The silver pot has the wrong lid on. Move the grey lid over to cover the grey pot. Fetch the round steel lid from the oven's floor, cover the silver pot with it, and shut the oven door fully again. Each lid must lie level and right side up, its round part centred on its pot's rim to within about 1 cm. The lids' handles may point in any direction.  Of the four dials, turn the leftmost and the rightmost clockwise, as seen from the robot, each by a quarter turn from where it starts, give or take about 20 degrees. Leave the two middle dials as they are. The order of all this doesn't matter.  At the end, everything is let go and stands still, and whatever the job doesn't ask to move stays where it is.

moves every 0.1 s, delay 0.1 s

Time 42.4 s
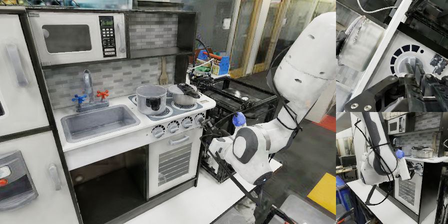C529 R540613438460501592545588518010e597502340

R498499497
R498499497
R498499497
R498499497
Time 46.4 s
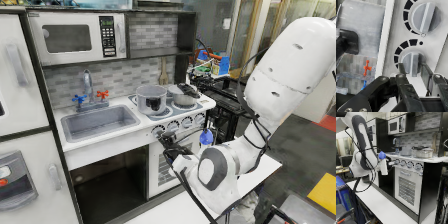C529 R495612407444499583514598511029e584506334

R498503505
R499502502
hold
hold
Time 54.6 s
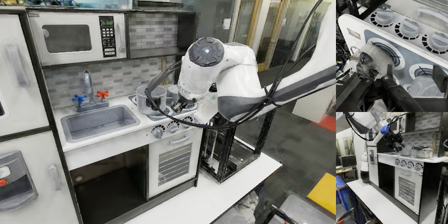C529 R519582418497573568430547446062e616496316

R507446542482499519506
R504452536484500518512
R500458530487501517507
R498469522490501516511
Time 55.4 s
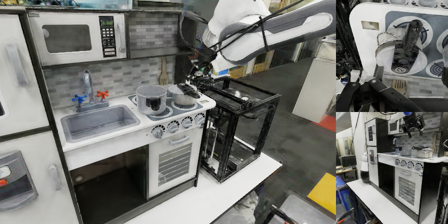C529 R528564439479586547417510445084e620496320

R493486503498499510500
R491486502500498509500
R490486500500497507500
R489486499501497506500
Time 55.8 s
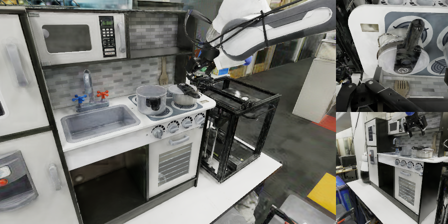C529 R530564440476587544416504446088e621496320

R489486499501497506500
R489486499501497505500
R490486499501497505500
R492488499501498504500
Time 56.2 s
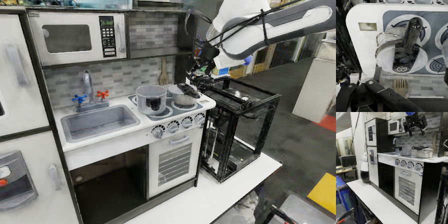C529 R528563440474586544416502445088e621496321

R495492499501498503500
R499496499
R501498498
R502500498
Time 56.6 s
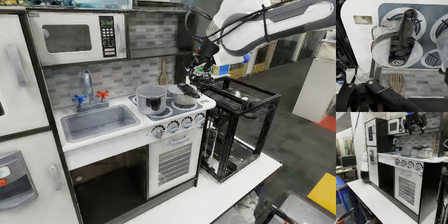C529 R527561440471585544417500444088e622496321

R501501498
R501502498
R501503498
R501502498
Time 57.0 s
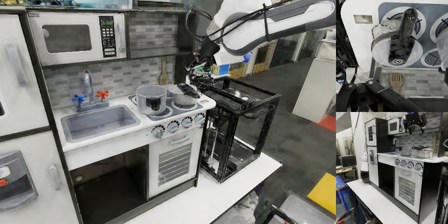C529 R527560440470585544417500444088e622496321

R501501499
hold
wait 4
R500508500500502499493
R501515501499504499493
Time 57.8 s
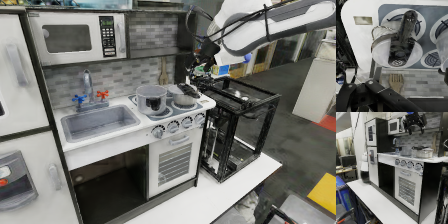C529 R527561439470585544417500444088e622496320

R502528501497508498483
R502537503496511498489
R501540506497512497484
R500540508498511497494
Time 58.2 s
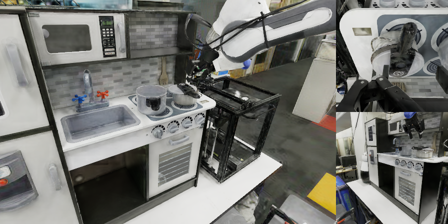C529 R528568438473587542415499448069e621496321

R499534509499509497491
R499530509499507498500
R499524509500505498495
R500520509501504499500
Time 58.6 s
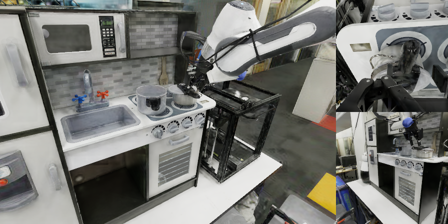C529 R528578439477589541412499453059e617496324

R500516508501503499500
R500514508501503499500
R500509507501503499500
R500506507501503499500
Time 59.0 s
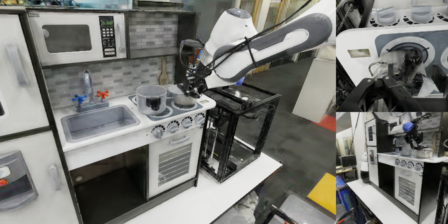C529 R527583439478589540411499454057e616496325

R500503506502503499500
R500503506502503499500
R501503506501503499500
R501503506501503499500
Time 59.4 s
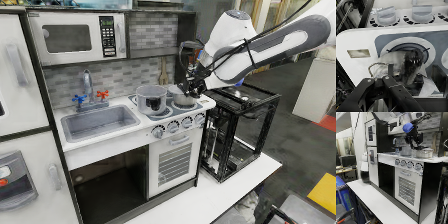C529 R527583439478588541411499454057e615496326

R500502505
R499501504
R498500503
R499499503
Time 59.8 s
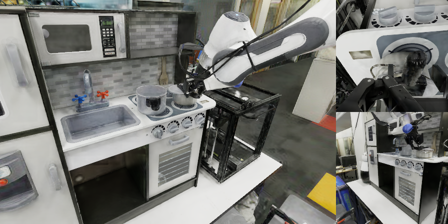C529 R528584440479588542410500456057e615497326

R499498503
R499498502
hold
hold
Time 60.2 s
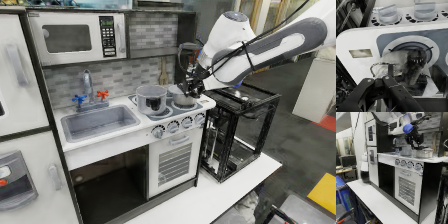C529 R527584441479588542410500456057e614497326

hold
hold
hold
R501500499500500500460
R501500499500500500460
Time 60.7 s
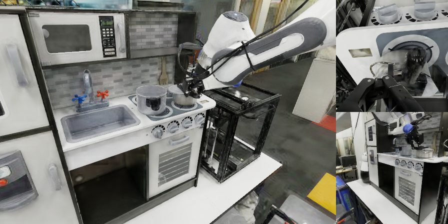C529 R527583441479588543410500456056e614497326

R501500499500500500460
R501501499500500500460
R501501499500500500466
R501501499500500500472
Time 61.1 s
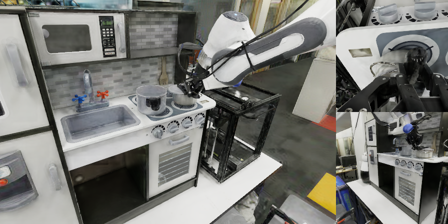C529 R527583441479588543410500456028e614497326

R500491498500500500472
R500482497500500500472
R499467494
R498455491
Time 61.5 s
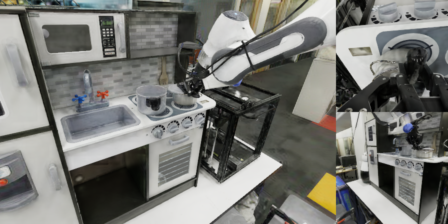C529 R527581441479588543410500456028e615497326

R491454485499499500490
R485459480499498500490
R472473470498496500490
R461485464498495500490
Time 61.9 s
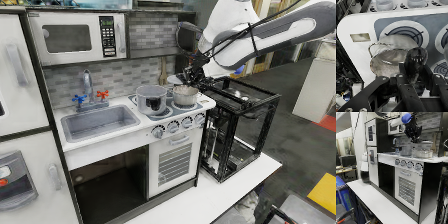C529 R524570439479588543411501455028e616496323

R452493459498494500490
R448497457498494499490
R453498463499495499490
R458499469499496499490
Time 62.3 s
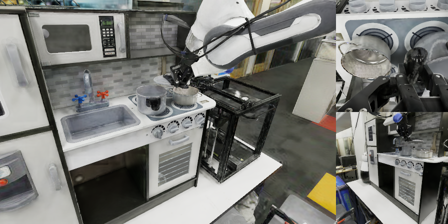C529 R511568426476588541414500449028e616496322

R467501478499497499490
R473503483
R480505489499499499490
R484507491
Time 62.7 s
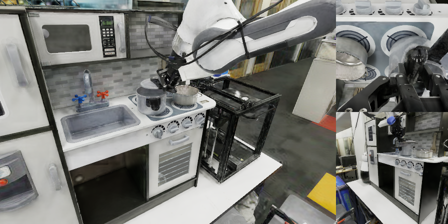C529 R501569418474588540416500446028e613496322

R488507494
R489506495
R492503497
R493500499
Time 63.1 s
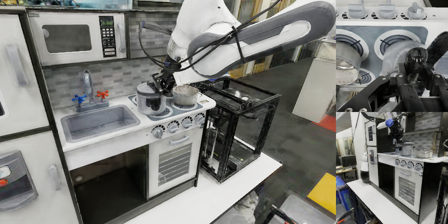C529 R498572416475589539416500446028e611497323

R494498500
R495496500
R495496500
R495497500
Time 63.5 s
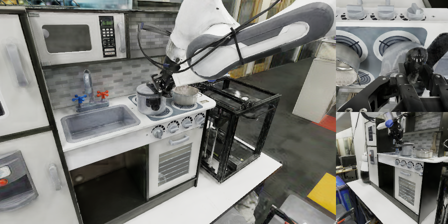C529 R497573416475589539416500446028e610497323

R496498500
R497499500
hold
hold
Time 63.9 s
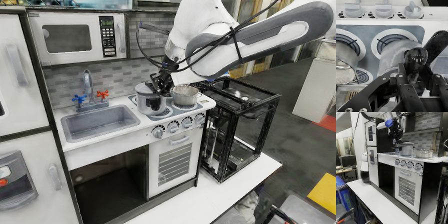C529 R496572416475588539416500446028e610497324

hold
hold
hold
hold
hold
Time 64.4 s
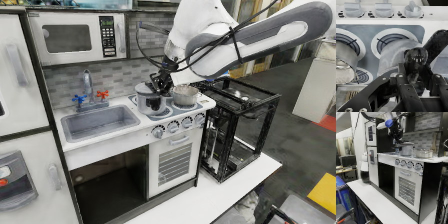C529 R496572416475588539416500446028e610497324

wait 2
R501503500
R501505500
R501508500
R501510500
R500511499
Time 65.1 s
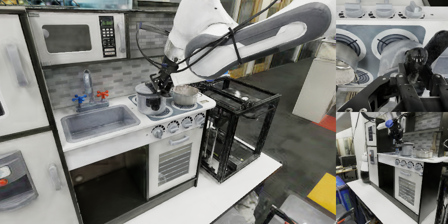C529 R496573416475589539416500446028e609497324

R500511499
R500509499
R500506499
R501505498
